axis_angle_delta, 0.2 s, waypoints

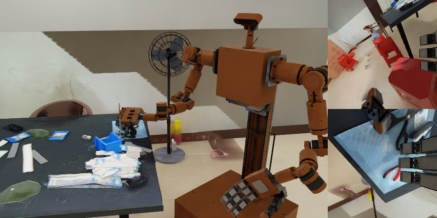R 448 -578 29, -46 0 -89, 40 89 -21, 57, tips -132 -51 133, -156 -112 128, -135 -143 130, -113 -170 117. L 448 394 -11, 91 31 -26, 32 -95 -3, 121, tips -131 38 143, -216 178 107, -191 209 105, -161 232 94. Base. Camera 1410 959 857, -59 -73 -34, -78 63 0

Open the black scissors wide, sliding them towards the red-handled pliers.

right position: -0.2 0.6 0.2; rotation: 0.11 0.82 -0.57 3.7; gripper: 5.7; index: -0.2 -0.1 0.1; middle: 0.0 0.0 0.0; ring: 0.0 0.0 0.0
left index: 0.1 0.0 0.1; ring: 0.0 0.0 0.0
base: 0.0 0.0 0.0
